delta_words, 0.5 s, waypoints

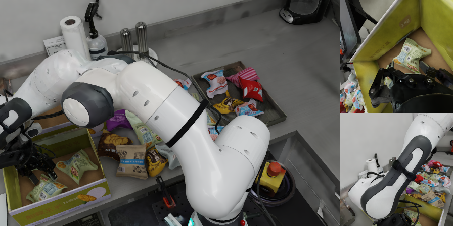R -436 1038 571, 39 84 -37, -89 45 11, 84. Camera 1103, -1 76 65, 100 1 0

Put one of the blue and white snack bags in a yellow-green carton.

R right 53 up 112 away 17 tipaway 1 tipleft 3 open 1
